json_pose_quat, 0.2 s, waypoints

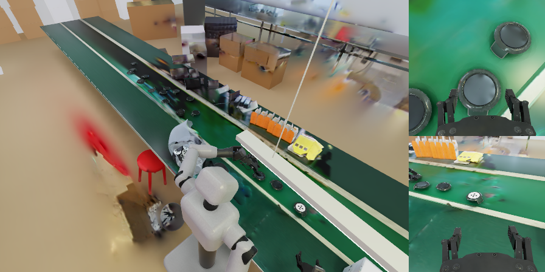R 267 -440 238, 90 35 -24, 37 -93 3, 72. L 599 100 81, 50 -46 -73, -68 -74 0, 72. Camera -299 -321 1348, 45 55 -70, 77 -64 0
{"right": {"position": [0.267, -0.440, 0.238], "rotation": [0.104, -0.773, -0.159, -0.606], "gripper": 0.072}, "left": {"position": [0.599, 0.100, 0.081], "rotation": [0.133, 0.866, -0.338, 0.342], "gripper": 0.072}}

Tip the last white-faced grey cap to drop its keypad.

{"left": {"position": [0.579, 0.099, 0.095], "rotation": [0.154, 0.845, -0.373, 0.351]}}
